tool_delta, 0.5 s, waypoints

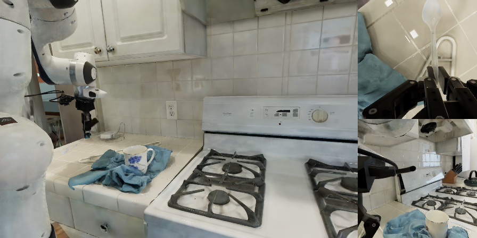R -420 243 867, -11 99 -3, -51 -3 86, 8. Camera 377, -1 22 98, 100 6 0

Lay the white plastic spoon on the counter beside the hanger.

R548606568493533533492
